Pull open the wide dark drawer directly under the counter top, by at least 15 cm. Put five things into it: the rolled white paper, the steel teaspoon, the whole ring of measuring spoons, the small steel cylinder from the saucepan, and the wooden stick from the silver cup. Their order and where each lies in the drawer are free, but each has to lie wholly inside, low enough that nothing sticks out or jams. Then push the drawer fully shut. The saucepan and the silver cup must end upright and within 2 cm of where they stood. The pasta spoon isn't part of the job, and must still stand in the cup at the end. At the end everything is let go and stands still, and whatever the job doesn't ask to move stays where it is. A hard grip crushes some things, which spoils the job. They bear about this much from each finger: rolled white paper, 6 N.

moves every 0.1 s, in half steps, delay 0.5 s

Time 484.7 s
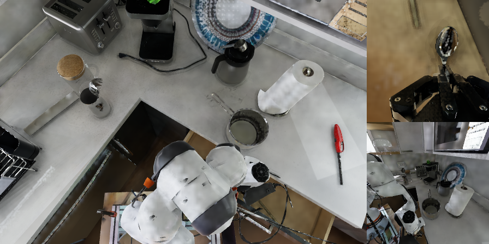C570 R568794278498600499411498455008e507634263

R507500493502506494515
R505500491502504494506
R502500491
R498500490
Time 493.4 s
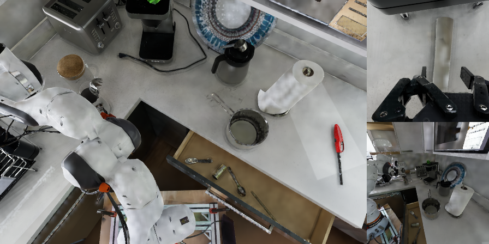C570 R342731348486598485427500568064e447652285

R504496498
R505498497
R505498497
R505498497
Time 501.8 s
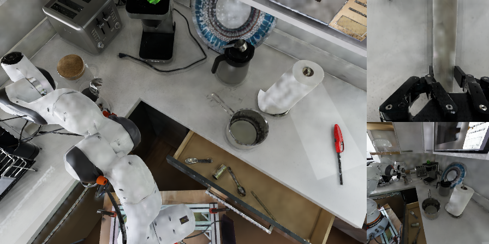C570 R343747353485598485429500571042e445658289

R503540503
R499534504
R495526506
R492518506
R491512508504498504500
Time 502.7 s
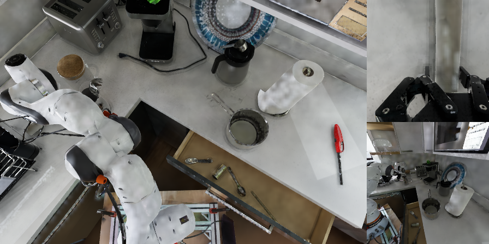C570 R345751352487598483429503571054e445659290

hold
hold
hold
hold
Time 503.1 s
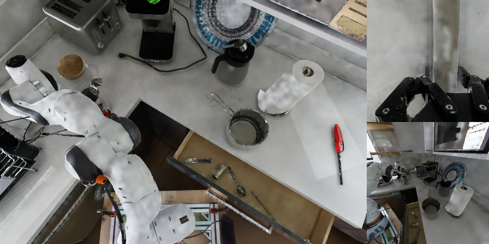C570 R344752353486598485429501570054e444659290

R500498500500500500488
R500498500500500500488
R500498500500500500490
hold
hold
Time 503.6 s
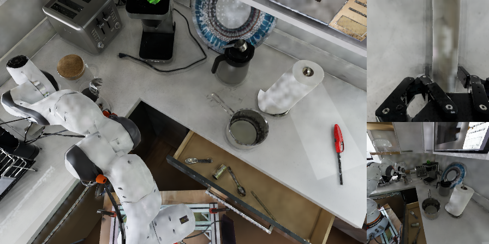C570 R344753353485598485429500570054e444659290

hold
hold
hold
hold
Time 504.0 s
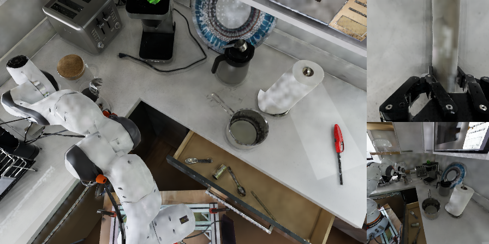C570 R344753353485598485429500570042e444659290

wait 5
R499488499
R497478497
R497468495
R497464492
R501472490
R504482490
R505492488
R505496488
R505498488
R505498488
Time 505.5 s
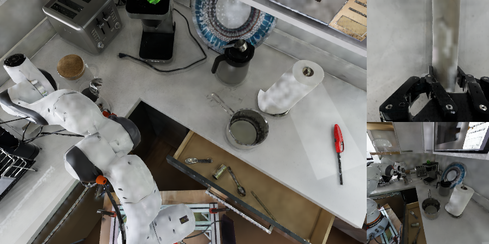C570 R343749354484598487428498570042e444658289

R502496491
R500496494
R498496496
R497498497
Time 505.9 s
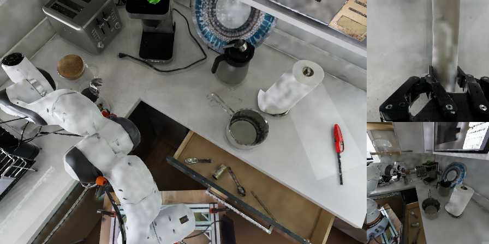C570 R343748353485598486428498570042e445658289

hold
hold
hold
hold
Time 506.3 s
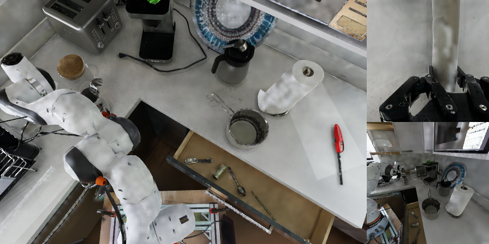C570 R343748352486598485428500570042e444658289

R499500499500516500500
R496498499500532500500
R496496496501558499500
R494496495504578498500
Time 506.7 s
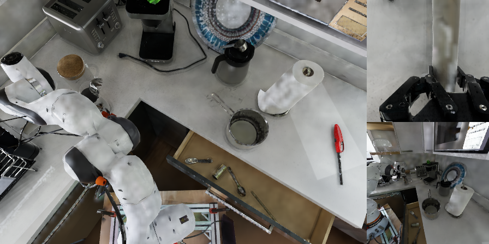C570 R343748352485598485428500570042e444658289

R506498484506588500500
R518496473506592500500
R536494462505598497500
R551492454505604497500
R585488434504574498500
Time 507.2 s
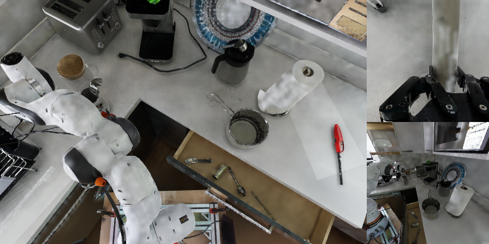C570 R341747352482597486447502585042e444656287

R614484414506542500500
R650480403506518500500
R675476398506508500500
R692476395507502501500
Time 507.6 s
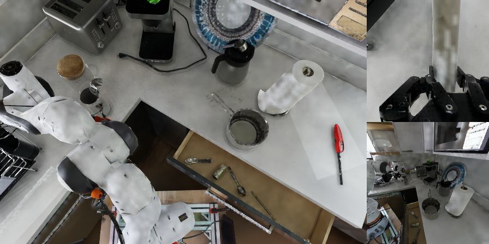C570 R342746347480598497499503600042e446646278

R699476393508498499500
R702478395510496501500
R700480397511494499500
R704482408513494501500
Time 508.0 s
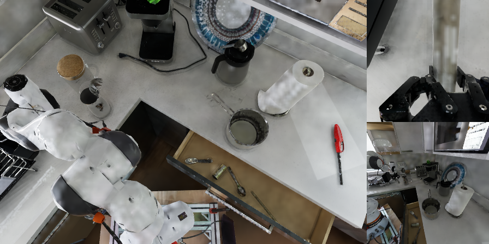C570 R357743335480598498512504599042e455634263

R708484419513494501500
R711488436511496499500
R714490449508496499500
R712492468508500499500
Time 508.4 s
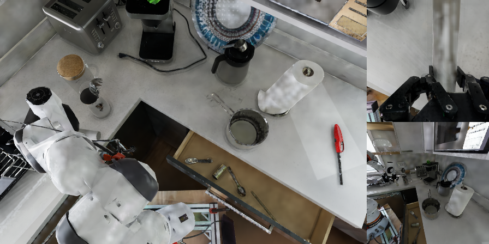C570 R383739320480598497512505599042e468625242

R709496487507504501500
R703502509507506501500
R700508524506506500500
R700512530504506496500
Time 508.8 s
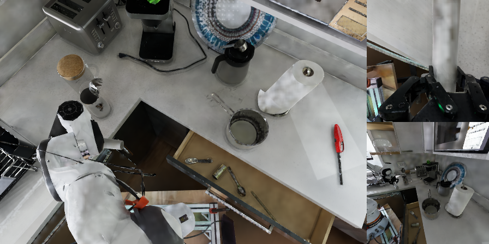C570 R408737313480598499512503599042e478623223

R700516533504506493500
R701516520504506493500
R700516509504506493500
R699518489501506493500
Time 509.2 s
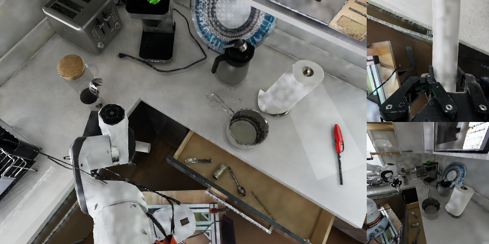C570 R437736314477597502518502598042e484625209

R698516475501504493500
R694516458501504493500
R692516446501502493500
R687514433501502493500
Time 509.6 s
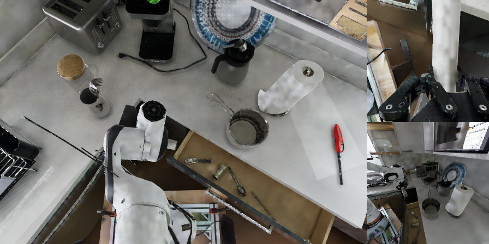C570 R466737319477597505525501597042e484626206

R682512424498502493500
R679510412498502493500
R677508408498502493500
R677508403498502493500
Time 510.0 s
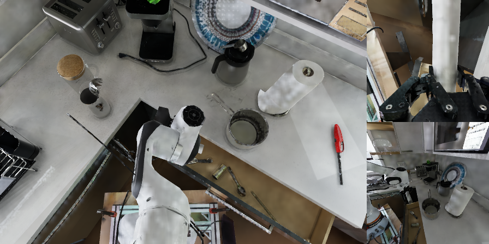C570 R498739314477597507532501595042e482626205

R677510400495502493500
R676512397495502493500
R679514397493502493500
R681516395491500495500
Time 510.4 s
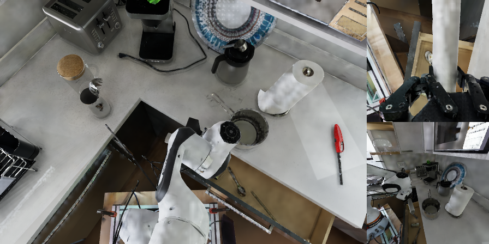C570 R520740304478597509537500593042e480627204

R682518394490500494500
R683518392488500495500
R682518394488500495500
R681520398489502498500
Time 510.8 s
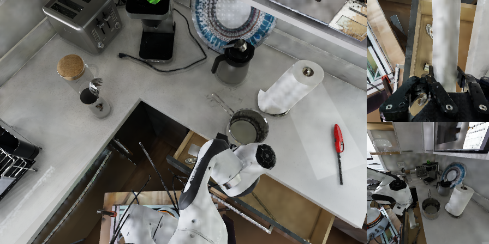C570 R544740290479597513543497590042e481626206

R679522400490502499500
R671532406489500498500
R664542408486500498500
R646560416486500498500
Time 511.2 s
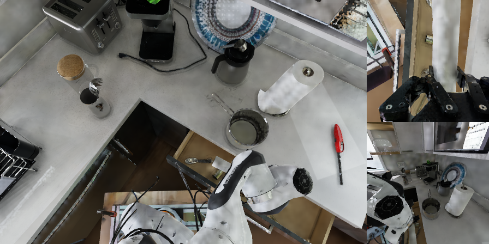C570 R572741273481597514548496588042e489624218

R634576421484500500500
R613600429486496501500
R597614436487494502500
R572630452489492504500
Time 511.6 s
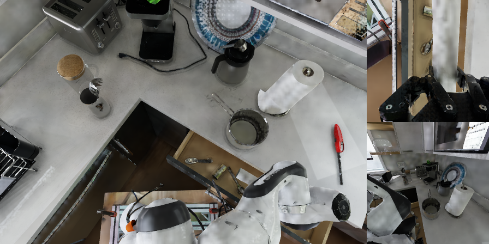C570 R592743262482597517552495585042e498625233

R553636461490492502500
R535630472493492502500
R526620477493492499500
R523610480494494498500
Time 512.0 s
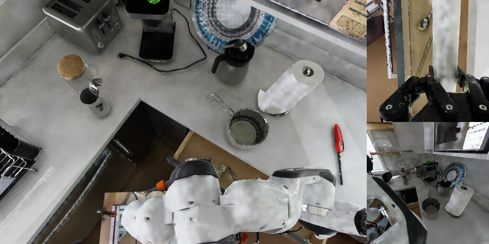C570 R609754253484597515555496583042e514633253

R519602482496494496500
R517596481496494496500
R516592479496494496500
R516580479497494497500
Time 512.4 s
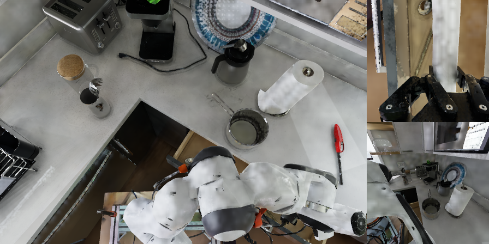C570 R612769251481597513554499584042e524642261

R514570481497494497500
R514560481497494497500
R514554481498496496500
R512542481498496496500
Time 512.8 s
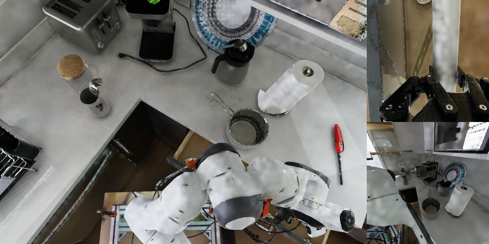C570 R613783252481597512554500584042e530649265

R512534481498496496500
R512526481498494496508
R510522482498494496508
R510520482498494496506
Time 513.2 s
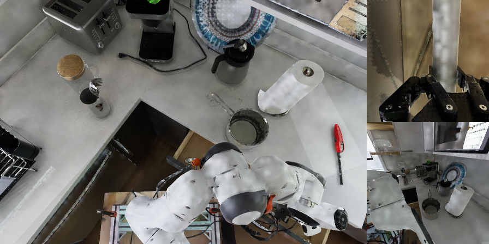C570 R613788251480597512554500584042e533653267

R509520481498496496500
R505518483
R503514487
R501508493
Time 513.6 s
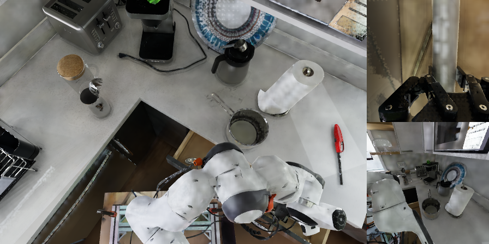C570 R614790251481597512554500584050e534654267

hold
hold
R500496503
hold
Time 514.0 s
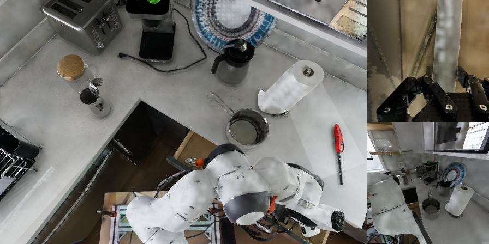C570 R614793249482598512553500585050e535655266

hold
hold
hold
hold
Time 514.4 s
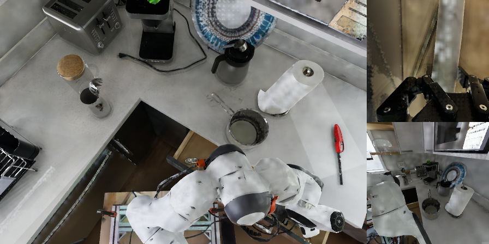C570 R615793249482598511552499585050e535655266

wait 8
R496482496
R494464495
R494448495
R490434496
R486428501
R485426502
R483426501
R483428501
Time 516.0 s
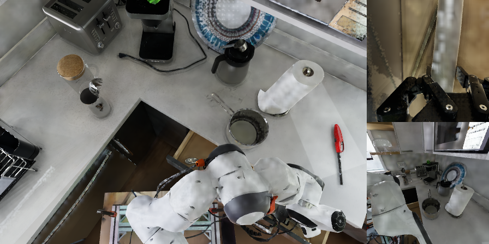C570 R616789248483598511552500585050e534654266

R483414501
R483400501
R480388498
R476382497
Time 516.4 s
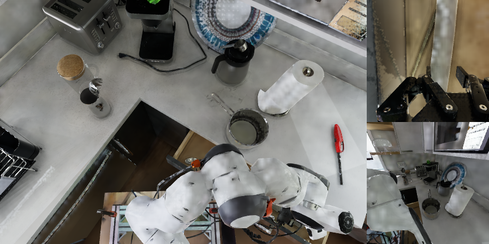C570 R616779248484598511552499585050e530649264

R464396487504500501500
R453412477506500500500
R432440459513500498460
R416458447517502496460
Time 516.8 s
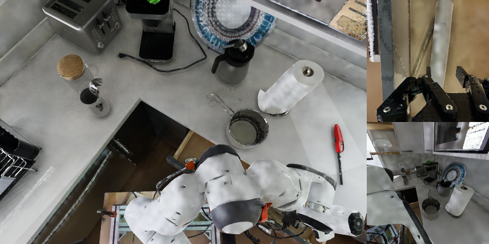C570 R616768248483598510552500586050e525643262

R396476430524500491460
R383486418526498486464
R382494422530496484474
R385498433532496482484
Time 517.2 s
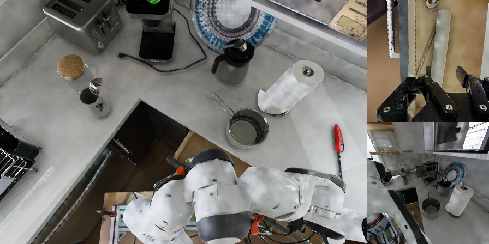C570 R613755244484598511552499586046e517636255

R405510456532496482494
R426522466529496483500
R450542478522496484500
R468560479511496488500
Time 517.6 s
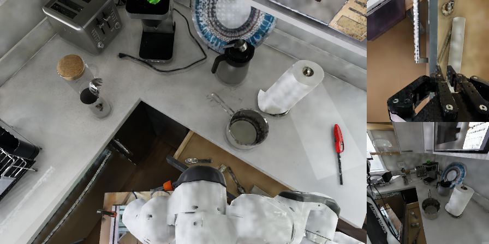C570 R597753227488597519554490584003e506627238

R487574488505496491500
R499582489497496495500
R510588482491496498500
R516592476487496499500
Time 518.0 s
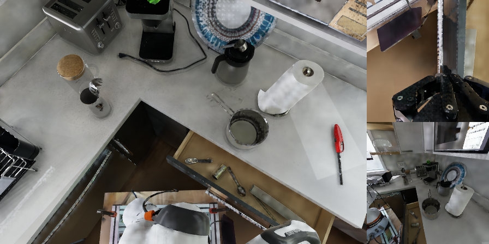C570 R585757221492595531552478582000e498624226

R517582475486496501500
R518570473489496501500
R520544475491498498500
R523522480
